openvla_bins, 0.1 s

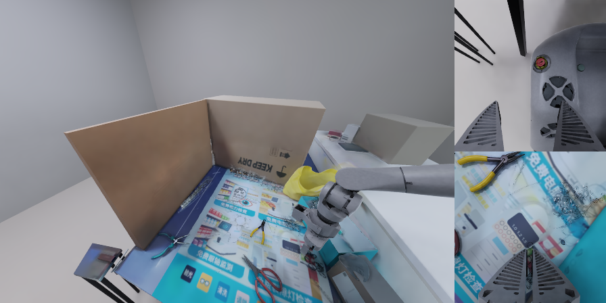R 333 429 548, 0 87 49, 82 -28 50, 9. L -262 842 452, 0 72 70, 100 0 1, 119. Base. Camera 667, 1 -87 -49

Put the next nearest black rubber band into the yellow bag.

126 129 133 128 125 126 21 128 128 128 128 128 128 253 128 128 128
